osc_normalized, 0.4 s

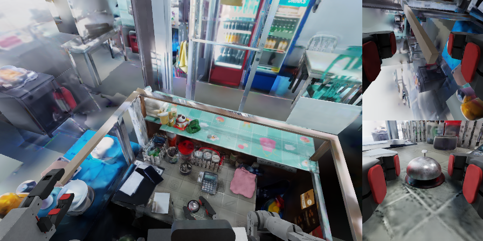R 355 -37 26, 86 49 -17, 49 -87 -1, 106. L 255 515 539, 93 3 -36, -36 0 -93, 106. Camera -79 59 1241, 70 -2 -71, -2 -100 1

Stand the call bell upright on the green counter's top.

[0.054, 0.014, 0.017, -0.052, 0.101, -0.005, -0.27, 0.000, 0.000, 0.000, 0.000, 0.000, 0.000, -1.00]
